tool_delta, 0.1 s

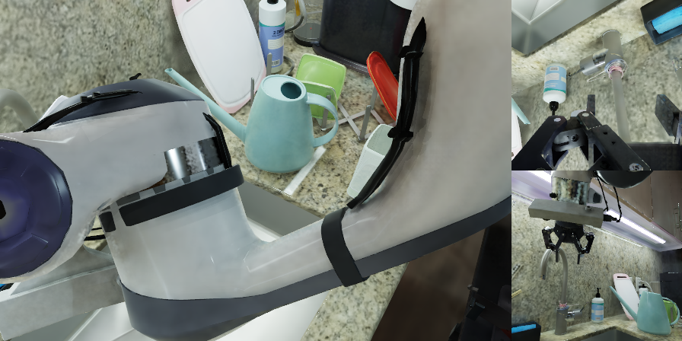R -228 436 344, -30 74 60, -92 -6 -39, 60. Camera 871, 0 74 67, 100 0 0

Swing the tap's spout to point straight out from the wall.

R512534490500497493499
